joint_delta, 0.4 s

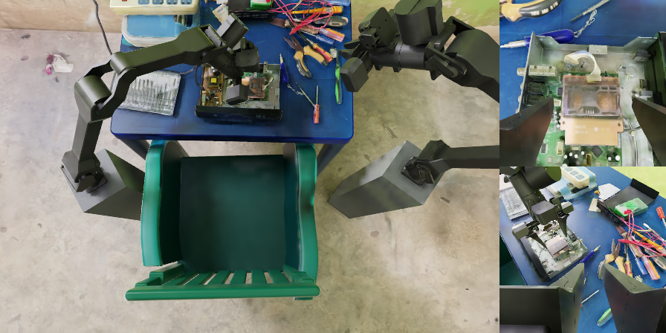R joints -1 70 74 -45 1 0, 228 -209 279, 50 57 -66, 75 -66 1, 17. L joints 5 130 104 -36 21 33, 272 2 58, -3 -57 -82, -100 4 1, 72. Camera -176 10 897, 22 0 -98, -2 -100 -1

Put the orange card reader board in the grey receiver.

R500500500500500500501 L501487499491498497501
